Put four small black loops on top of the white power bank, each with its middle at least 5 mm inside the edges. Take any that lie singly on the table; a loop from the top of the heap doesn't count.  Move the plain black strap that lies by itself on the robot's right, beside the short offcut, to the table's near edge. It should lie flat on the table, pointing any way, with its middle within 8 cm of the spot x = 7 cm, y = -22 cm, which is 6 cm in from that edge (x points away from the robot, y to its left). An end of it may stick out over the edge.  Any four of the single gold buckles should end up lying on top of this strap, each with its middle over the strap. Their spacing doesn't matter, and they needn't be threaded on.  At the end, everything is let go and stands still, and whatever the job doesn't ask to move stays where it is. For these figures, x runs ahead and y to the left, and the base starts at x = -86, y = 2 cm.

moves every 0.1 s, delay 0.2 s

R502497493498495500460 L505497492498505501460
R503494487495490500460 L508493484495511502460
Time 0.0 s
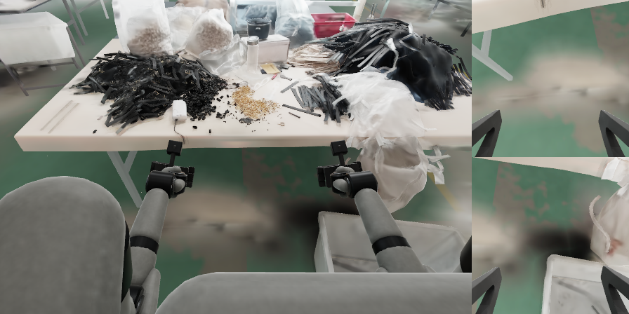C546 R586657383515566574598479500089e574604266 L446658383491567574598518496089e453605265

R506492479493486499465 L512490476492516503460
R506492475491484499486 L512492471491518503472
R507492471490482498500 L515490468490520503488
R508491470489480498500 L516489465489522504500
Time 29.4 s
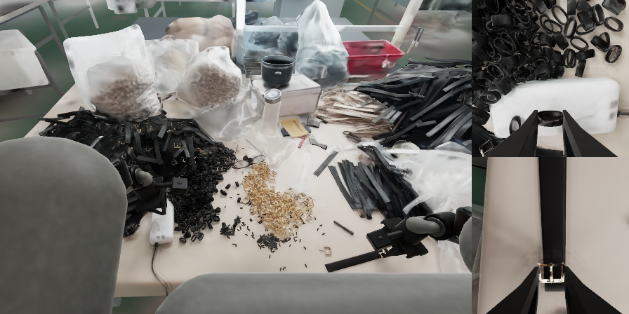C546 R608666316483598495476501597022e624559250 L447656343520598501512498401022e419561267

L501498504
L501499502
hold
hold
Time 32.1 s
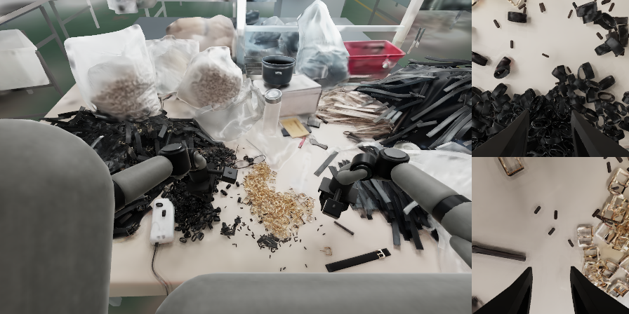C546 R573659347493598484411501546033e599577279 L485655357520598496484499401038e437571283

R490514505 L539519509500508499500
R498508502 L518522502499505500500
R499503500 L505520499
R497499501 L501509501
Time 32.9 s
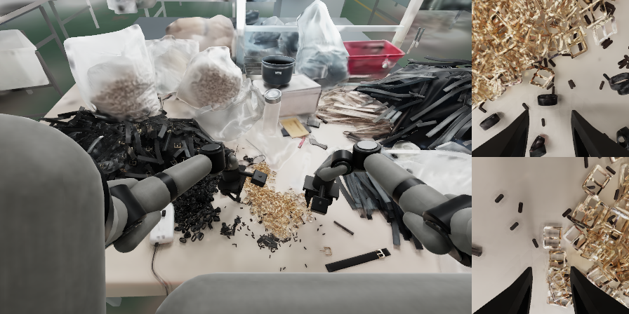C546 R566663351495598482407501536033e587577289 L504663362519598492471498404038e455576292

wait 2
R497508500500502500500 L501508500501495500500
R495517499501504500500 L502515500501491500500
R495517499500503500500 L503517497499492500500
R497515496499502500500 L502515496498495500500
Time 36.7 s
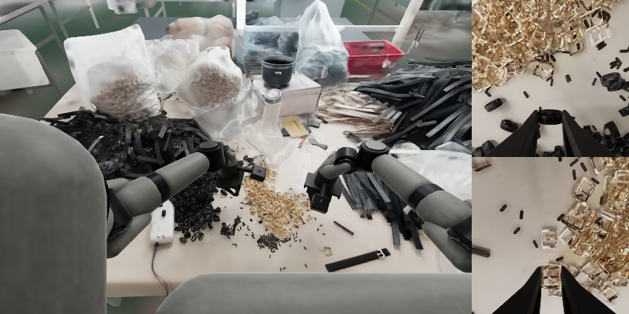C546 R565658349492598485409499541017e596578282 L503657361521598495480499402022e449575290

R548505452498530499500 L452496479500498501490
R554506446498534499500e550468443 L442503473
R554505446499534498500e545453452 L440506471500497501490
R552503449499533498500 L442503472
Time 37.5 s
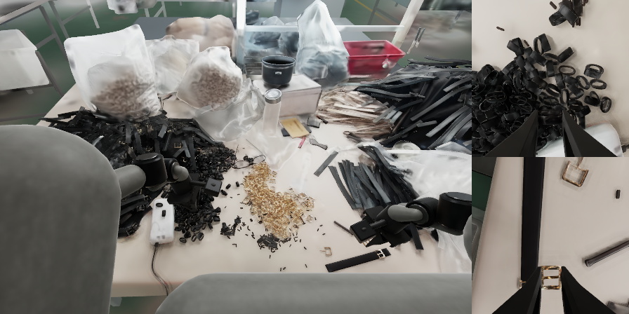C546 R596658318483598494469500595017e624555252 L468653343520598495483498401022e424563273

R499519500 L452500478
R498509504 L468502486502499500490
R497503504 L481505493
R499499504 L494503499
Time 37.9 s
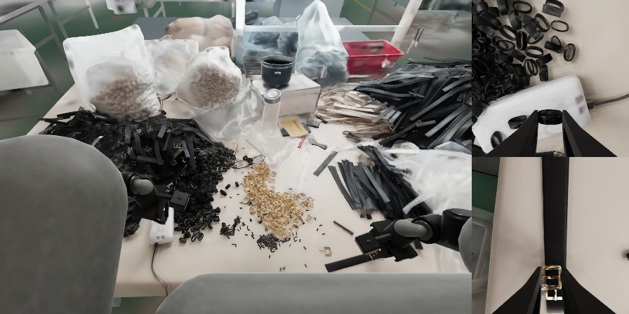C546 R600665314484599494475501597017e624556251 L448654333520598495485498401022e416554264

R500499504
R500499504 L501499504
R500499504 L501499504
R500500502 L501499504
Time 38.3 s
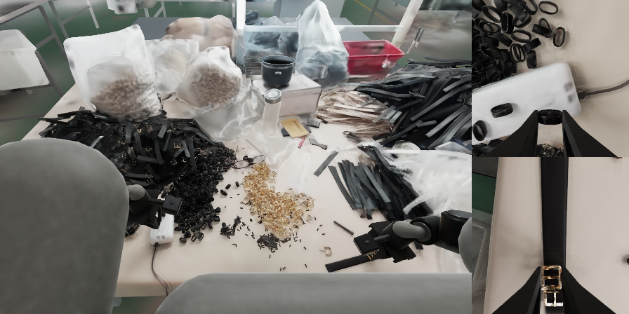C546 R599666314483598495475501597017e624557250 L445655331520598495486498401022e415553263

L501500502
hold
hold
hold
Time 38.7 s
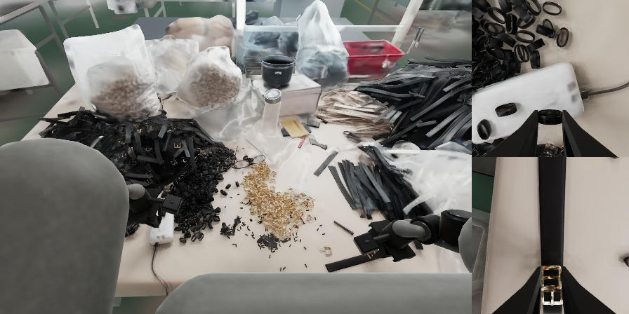C546 R599666314483598495475500597017e624558250 L446655332521598497486500401022e415553263

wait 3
R500504501 L500508501
R500508500500501500500 L500515501
R499508499 L501516499
R499506498 L504512499
R500504498499501500514 L502506501
R499502498499501500513 L500503502
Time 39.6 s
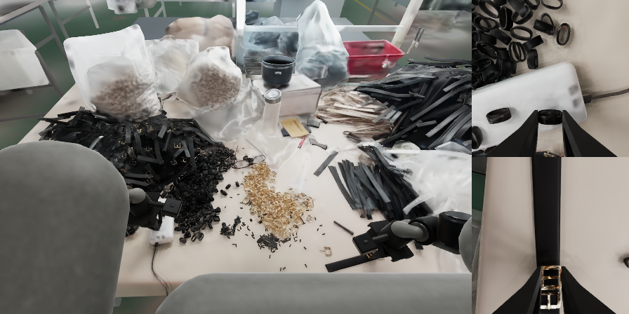C546 R599668315483599497476499597017e623560250 L445659332521598496486499401022e416556263

R499501498499500500509 L501502501500501501514
R499501498 L500501501500501501512
R498487500499502500500 L500501500500500500509
R498473501499503500500
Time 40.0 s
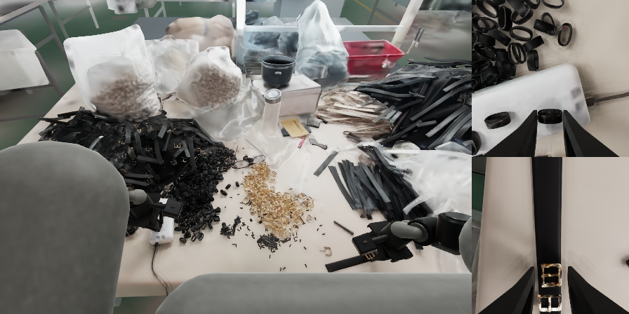C546 R599668315483599496476500597029e624559250 L446660332521598497486500401032e416557263

R482470516500512500509 L502489501500498500500
R469474533501521499509 L504476503500497500500
R448485541500525502505 L520479518500488498494
R441495542500525503500 L531489532500480498494
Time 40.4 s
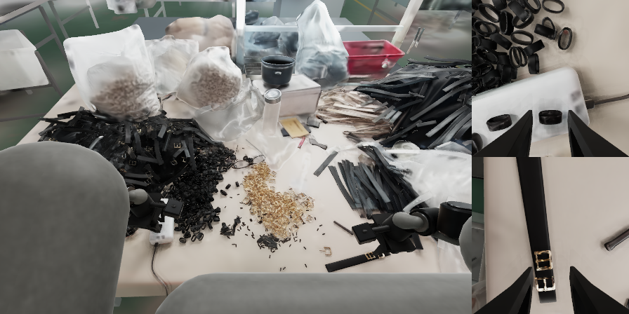C546 R597660320485599498488500599034e623557252 L447658332521598497487500401032e416557264

R439499545501525502500 L549497539500476496500
R439498547501525503500 L557499540501476494500
R453500543502521502500 L555498544502475494500
R463503534502515502500 L552497546502475495500
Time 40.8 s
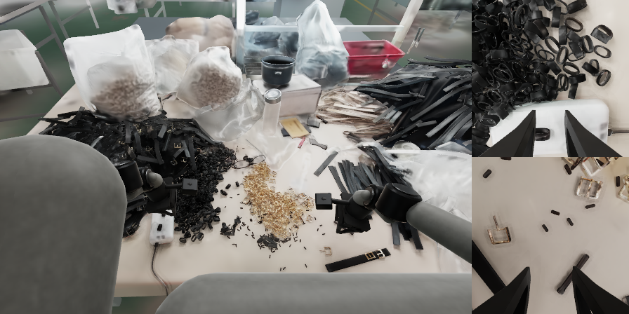C546 R576659335485599503525501597037e614576256 L458655344523597504515500401026e421562269

R480510515500508501500 L554498545502475495500
R493514504 L556497544502476495500
R500510500 L555497543502476495500
R500505499 L554497543502476495500
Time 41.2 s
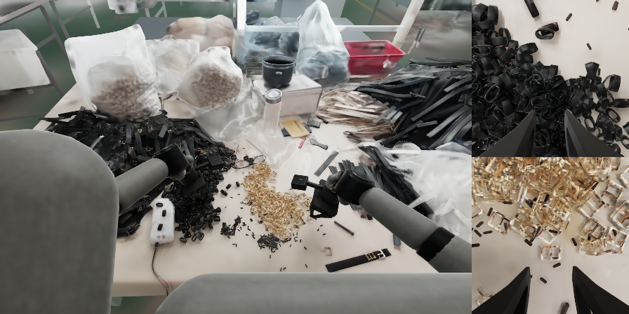C546 R564661346484598507542501591037e601586265 L479655364524596516553501415026e439577281

R497501500 L541507532501482496500
L531518519501488497500
L514521507500494499500
L505519500
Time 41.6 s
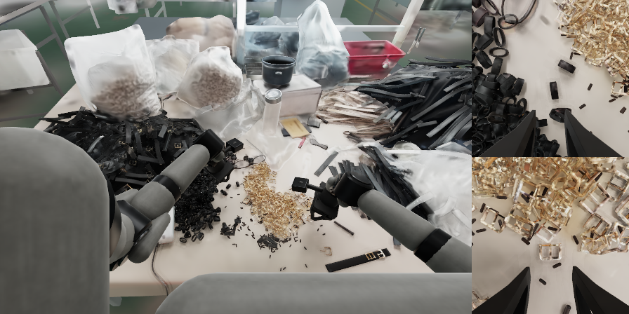C546 R565663345484599506543501590037e601586265 L494656377524594524572499431026e458583289

L502510499
L499502502
L502498502
L501498502
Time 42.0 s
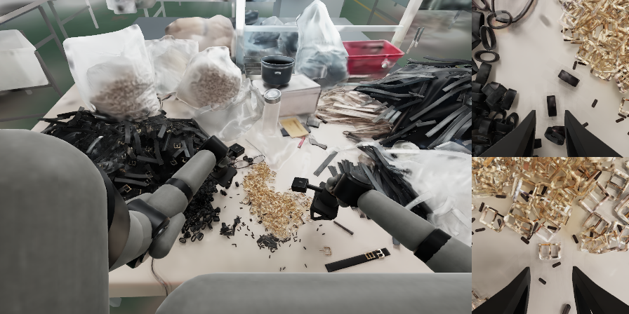C546 R565663345485599507543501591037e601586265 L495663377523594524575498434026e464584290

hold
L500499502
hold
hold
hold
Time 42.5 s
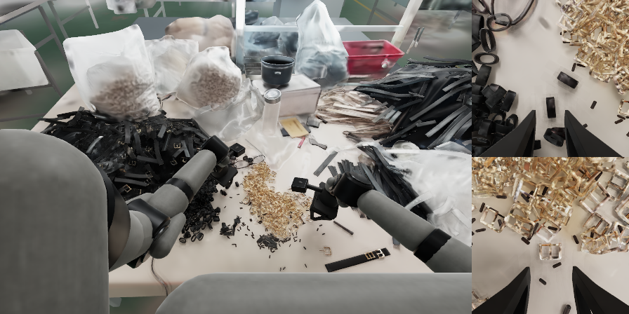C546 R565663345485599507542501591037e600587265 L495663377523594524575499434026e464584291

hold
R497509501 L500507500500504500500
R494517502 L501514500500508500500
R493517499 L500516497499507500500
R495512499 L503512497499505500500
R498507501 L505507498499503499500
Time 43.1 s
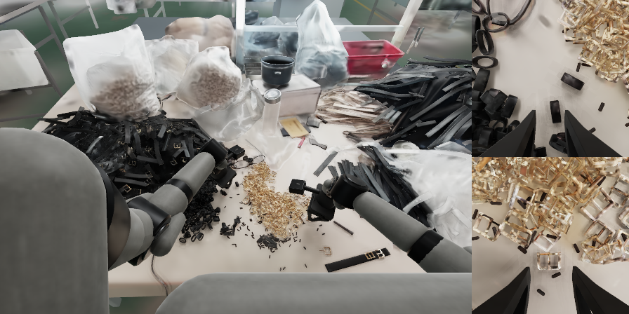C546 R563666346485599507542500591037e598588266 L494666378524594524571500430026e464583291

R501506501 L504505498
R501504500 L502504498
R501504500 L502504499
R502503500500500500477 L501503499500501500481
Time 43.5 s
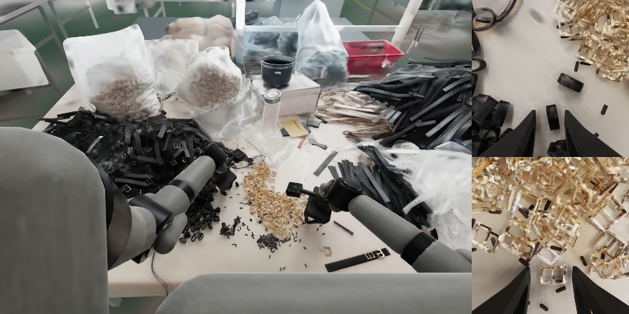C546 R562669346484599507542500591037e597589266 L495669377525594523569499428026e465583292

R502501500500500500477 L501501499500501500481
R502501499500501500489 L501501498499501500492
R502501499500501500493
R502502498499501500493
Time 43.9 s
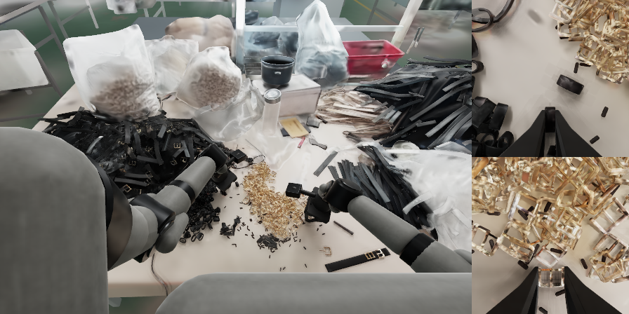C546 R562670346484598507541500591022e596590266 L495670378525594523569499427009e466583292

R501502498499500500493
R501496498 L500495499
R502491499 L500490499
R502480499 L499480499
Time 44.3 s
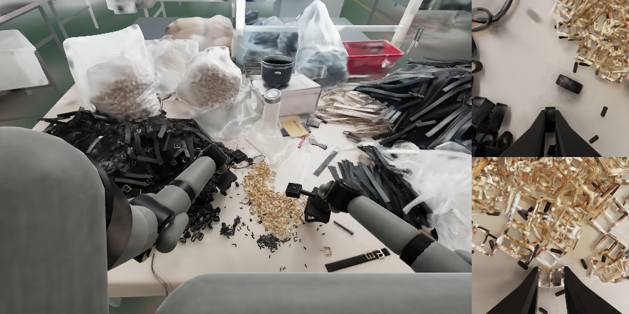C546 R562670346484598507542500591022e597590266 L496669378525594523568499427009e465583292

R502472498 L496475496
R505472496 L492476495
R507477494 L490481493
R506488494 L492492492
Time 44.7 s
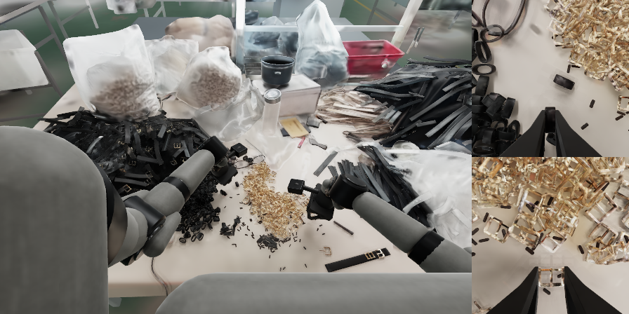C546 R563663345484598507542500591022e599587265 L496661378526594523568500426009e461583291

R504496498 L496500494
L500503495
L501503495
L501503496
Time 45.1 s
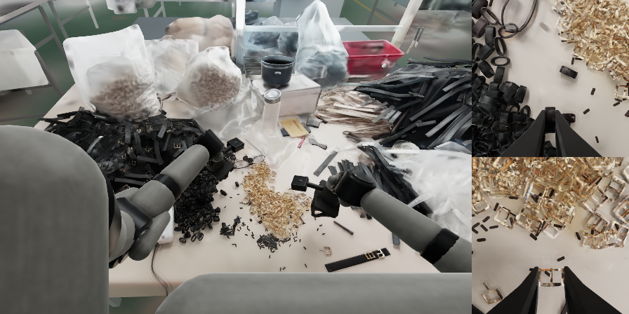C546 R564658344485599508541499591022e603585264 L493656378525594524568501426009e457582290

L501503496
L501502497
L500501498
hold
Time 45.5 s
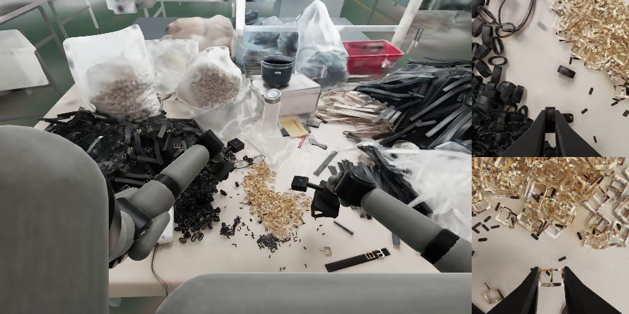C546 R564658344484599507541500591022e603585264 L493656377525594523568500426009e457582289

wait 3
R507498491500495500490 L493493493
R514497482500490500490 L486486487499502501500
R527499469500482500490 L468490475499504503500
R533503458499477500490 L455498465498505504500
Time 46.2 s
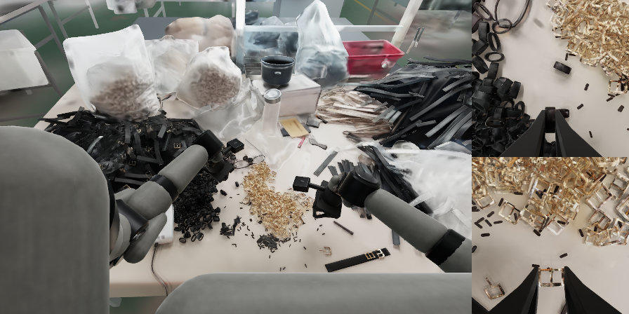C546 R566657342484598507538500593022e606583262 L493654375526594522567499426009e454582288

R540505451499474498490 L445504457497505505500
R540505449499473498490 L444507453496505505500
R539505451499474498490 L447504455497506505500
R539505453499475498490 L448502458497507504500
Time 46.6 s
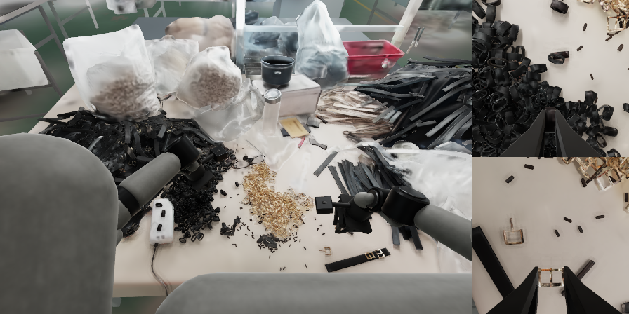C546 R578656327482598501506500600022e618569252 L476652361523596518562500422009e437579278

R525514469499483499490 L449500462498506504500
R514523485499492499490 L451499465499505504500
R501524496501497501490 L467503475499504503500
R495520496 L478506485500502503500
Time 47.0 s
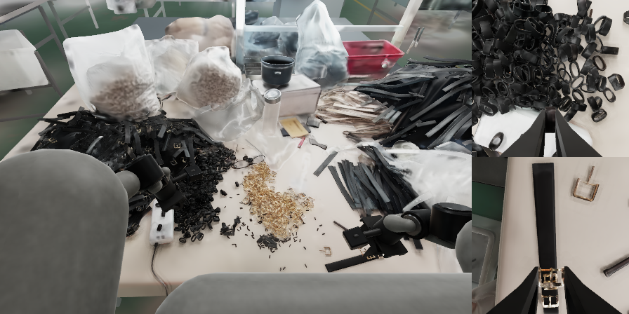C546 R592661314485599496477501597022e625554250 L456653342520597511554498416009e422571265

R496510499 L491503497
R498504500 L498499503
R498501500 L499497507
R498501500 L500496507
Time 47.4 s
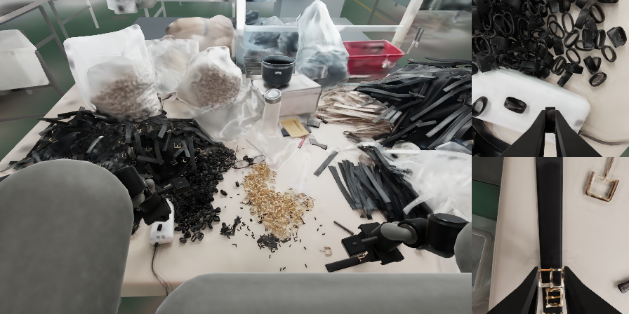C546 R591665312483598496477500597022e624559248 L450656336517598508553498415009e418567260

R498501500 L500497507
R498501500 L500498505
R498501500 L500499503
hold
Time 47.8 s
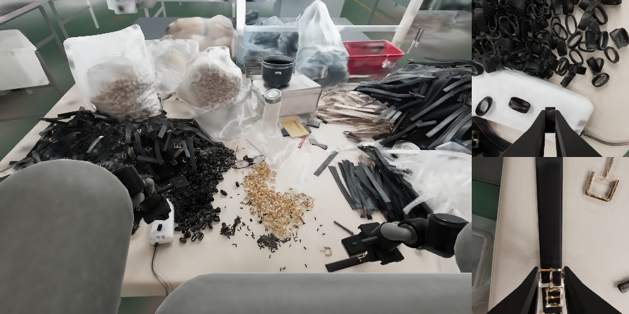C546 R591665312483598496476500597022e624559248 L450655337517598509553499415009e418567260

hold
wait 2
R500505499 L500508500
R500509499 L500515500
R501509498 L500516499
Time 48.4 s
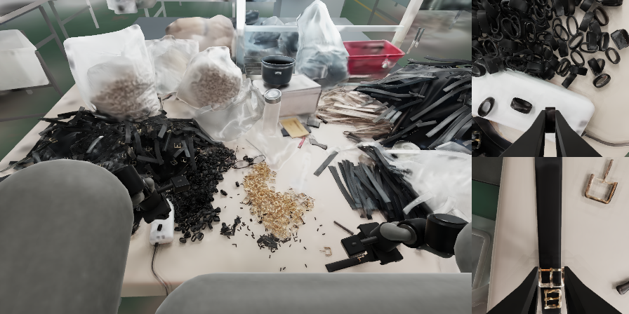C546 R590666313483598496476500597022e624560248 L450655338517598510553499415009e418567260

R500506498 L502512498
R500503499500501500514 L502508498
R500502499499501499513 L502507497
R501501499499500499510 L502505497499501500511
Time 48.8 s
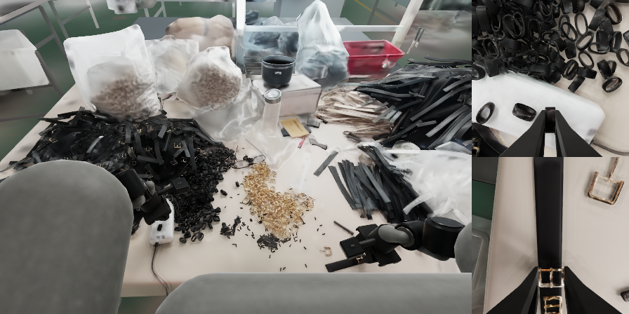C546 R590668313483598497476499597023e623563247 L449659339517598511553500415009e419569261

L502505496499501500511
R500488501500501500500 L502504496499501500509
R500477502 L502503497
R492470518501513501494 L501499496
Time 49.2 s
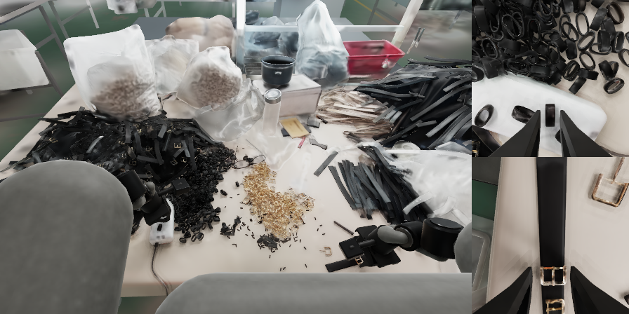C546 R590668312483598495476501597033e623563247 L449660339517598511553500415018e419570261

R486471535503525502494 L500495496
R475481548504531504500 L498485495
R468492552503531505500 L495477494
R464497554503532505500 L492469495
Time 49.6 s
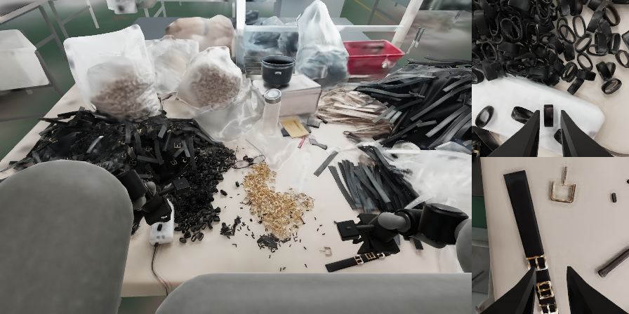C546 R587659319482598500499500600027e623561250 L450658339518598511552500414019e419568260

R464498554503532505500 L489465495
R465495557504531505500 L490468495
R466494558505531505500 L490472496
R466494557505531504500 L493482496
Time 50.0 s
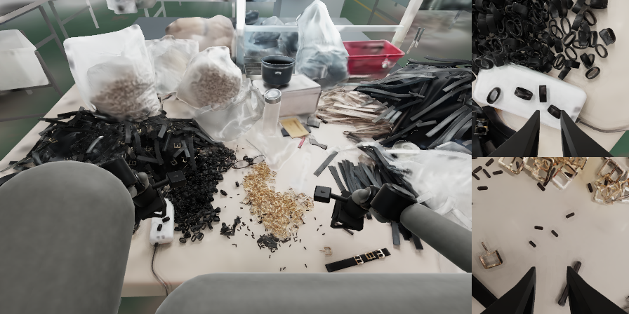C546 R575659338480597512544498590027e610581255 L449647337519598511551499414019e415560259

R465496555504531505500 L495488497
R463496554503531505500 L496494499
R465495554503531505500 L497497499
R471497545503525504500 L498499499
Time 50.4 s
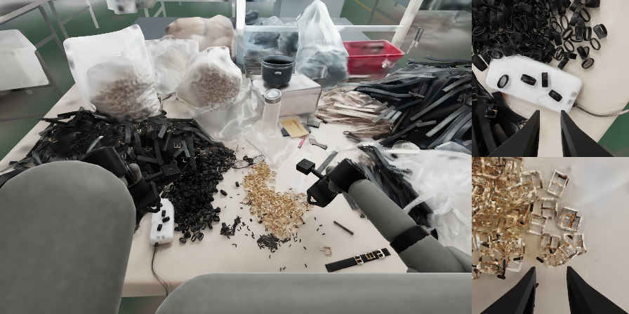C546 R563659359483596524578498562027e588594268 L447640336519598510551499414019e412554258

R475502533502519504500 L498499499
R486510516501510502500
R494514506
R500509501
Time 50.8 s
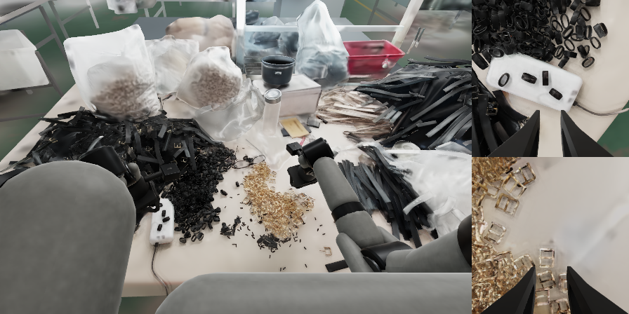C546 R552660375488594532594501533027e564596280 L447640336518598510552499414019e412554258

R504505499
hold
R502499502
R502499502
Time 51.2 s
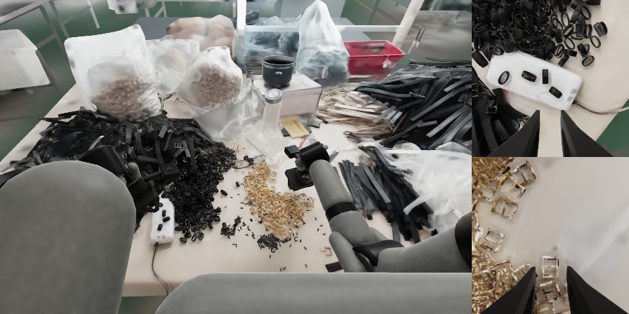C546 R553663374488594531594501533027e562596281 L446639335518598510552499415019e412553258

R502499502
R501499501
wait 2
R500508498500496500506
R500516496500492500506
R499517494499492500500
R501514494499495500500
